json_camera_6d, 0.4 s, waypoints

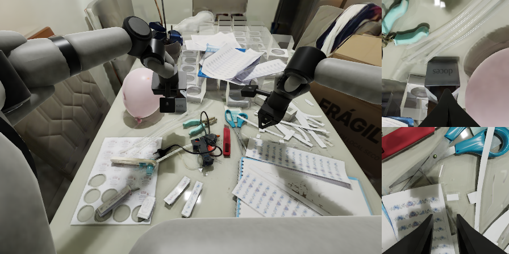R 241 -12 627, -13 62 77, 54 -60 58, 26. L -63 -101 636, 1 42 91, -100 0 1, 0. Base. Camera 525, -1 -70 -72
{"right": {"position": [0.241, -0.012, 0.627], "rotation": [-0.828, -0.497, 0.259, 0.544, -0.603, 0.583], "gripper": 0.026}, "left": {"position": [-0.063, -0.101, 0.636], "rotation": [-0.001, 0.908, -0.418, -1.000, 0.002, 0.007], "gripper": 0.000}, "base": [0.000, 0.000, 0.000]}

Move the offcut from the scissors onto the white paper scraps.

{"right": {"position": [0.241, -0.012, 0.627], "rotation": [-0.827, -0.498, 0.261, 0.546, -0.602, 0.583], "gripper": 0.026}, "left": {"position": [-0.063, -0.101, 0.636], "rotation": [-0.001, 0.908, -0.419, -1.000, 0.002, 0.006], "gripper": 0.000}, "base": [0.019, 0.001, 0.000]}
